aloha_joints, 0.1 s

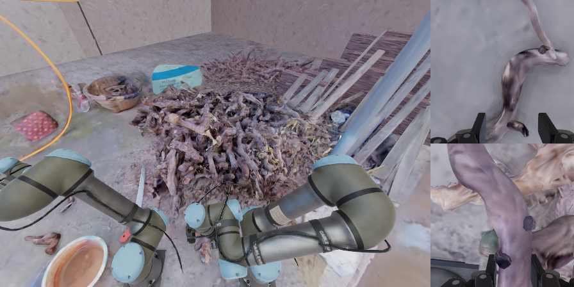R joints 6 -59 -144 -83 89 -3, 121 -79 206, 6 -25 -97, 99 16 2, 36. L joints -18 -128 -79 -66 84 -165, 373 871 165, 6 -9 -99, -83 54 -10, 56. Camera -114 -67 1073, 70 0 -71, 0 -100 0
[-0.322, -2.238, -1.373, -1.148, 1.462, -2.884, 0.64, 0.108, -1.028, -2.510, -1.452, 1.555, -0.051, 0.41]

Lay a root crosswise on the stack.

[-0.322, -2.238, -1.373, -1.148, 1.462, -2.884, 0.64, 0.085, -1.054, -2.519, -1.426, 1.570, -0.069, 0.00]
